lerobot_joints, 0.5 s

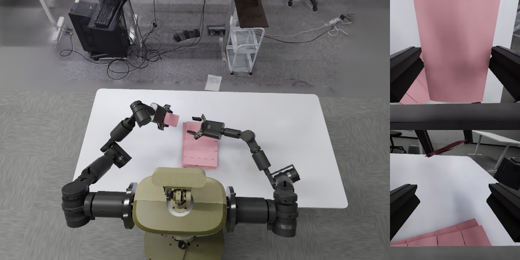R joints -62 70 59 -86 87 51 -68, 511 -11 189, 32 90 -31, 95 -29 15, 76. L joints -135 -96 135 -97 -27 103 -130, 538 113 202, 33 -33 -88, 87 -25 42, 71. Camera -142 -41 1379, 46 0 -89, 4 -100 2
{"right_j1.pos": -61.8, "right_j2.pos": 69.8, "right_j3.pos": 59.3, "right_j4.pos": -86.0, "right_j5.pos": 86.9, "right_j6.pos": 50.9, "right_j7.pos": -67.9, "right_grip.pos": 98, "left_j1.pos": -135.3, "left_j2.pos": -96.3, "left_j3.pos": 134.6, "left_j4.pos": -97.4, "left_j5.pos": -27.5, "left_j6.pos": 103.1, "left_j7.pos": -129.9, "left_grip.pos": 91}

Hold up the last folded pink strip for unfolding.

{"right_j1.pos": -62.0, "right_j2.pos": 72.9, "right_j3.pos": 55.2, "right_j4.pos": -87.4, "right_j5.pos": 86.4, "right_j6.pos": 42.0, "right_j7.pos": -83.4, "right_grip.pos": 99, "left_j1.pos": -135.3, "left_j2.pos": -96.3, "left_j3.pos": 134.6, "left_j4.pos": -97.4, "left_j5.pos": -27.5, "left_j6.pos": 103.1, "left_j7.pos": -129.9, "left_grip.pos": 88}
